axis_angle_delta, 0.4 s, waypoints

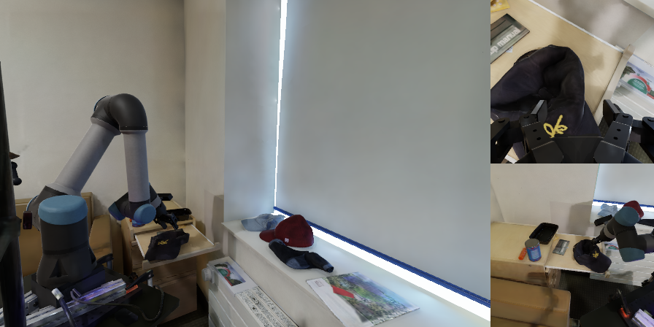R 476 35 92, 51 -13 -85, -1 -99 14, 68. Camera -388 -806 554, 89 44 -12, 45 -89 2

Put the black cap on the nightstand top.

position: 4.5 -1.0 -7.8; rotation: 0.06 0.32 -0.95 1.2
